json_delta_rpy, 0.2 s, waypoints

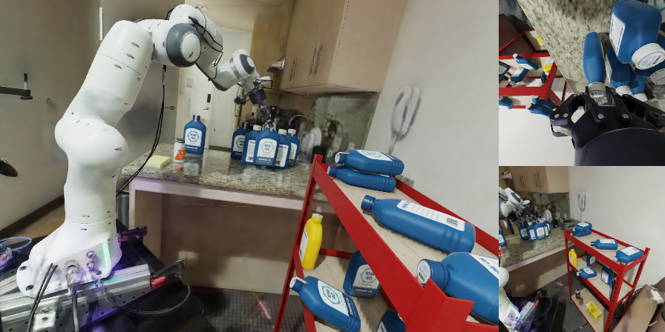R 738 9 229, 30 -48 -82, 83 55 -2, 41. Camera -196 -661 342, 75 61 -27, 66 -74 15

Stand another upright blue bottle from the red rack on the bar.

{"arm": {"position": {"x": 21.4, "y": 3.0, "z": -20.0}, "rotation": {"roll": -1.0, "pitch": -1.6, "yaw": -1.5}, "grip": 0.01}}
